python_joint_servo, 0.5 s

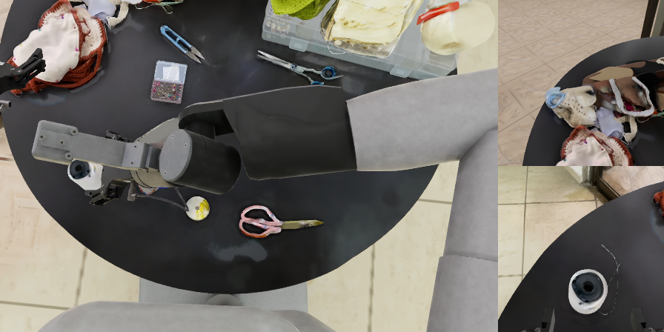R joints 87 17 -105 -112 96 34 -19, 284 183 125, 12 63 -77, 98 -18 0, 70. L joints 19 49 -13 -126 -59 47 13, 457 318 154, 82 -12 -56, -15 -99 -1, 70. Camera 141 -15 841, 20 -4 -98, 0 -100 4
right.servo_j([1.522, 0.294, -1.824, -1.948, 1.674, 0.591, -0.339])
right.gripper.move(0.070)
left.servo_j([0.332, 0.848, -0.220, -2.192, -1.024, 0.812, 0.231])
left.gripper.move(0.070)

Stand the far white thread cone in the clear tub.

right.servo_j([1.408, 0.155, -1.850, -1.773, 1.586, 0.566, -0.321])
right.gripper.move(0.066)
